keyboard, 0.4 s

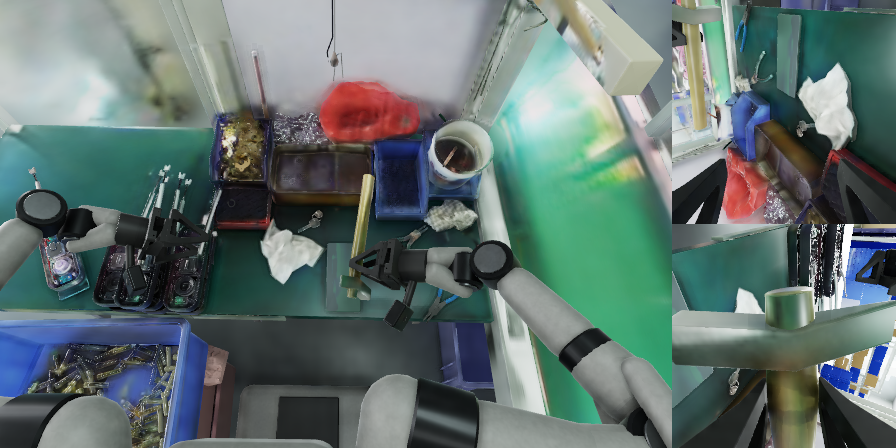R 40 679 261, -86 48 19, -49 -87 3, 30. L -265 668 302, 84 54 3, -54 84 -2, 69. Camera 1108, 0 89 46, 100 0 0

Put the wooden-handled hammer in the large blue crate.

R> a98 r7 w1 q8 j22 x30 L> d83 r5 w1 e1 l30
